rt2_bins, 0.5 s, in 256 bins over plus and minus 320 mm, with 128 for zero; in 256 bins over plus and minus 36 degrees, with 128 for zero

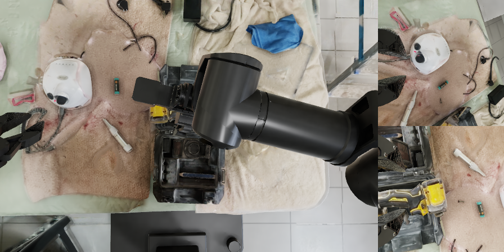R 380 -13 128, 3 19 -98, 98 -21 -1, 67. L 361 337 178, 49 -28 -82, -48 -88 1, 32. Camera 292 -6 860, 8 -4 -100, -1 -100 4

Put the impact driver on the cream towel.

0 131 121 123 114 130 140 67 128 128 128 128 128 128 167
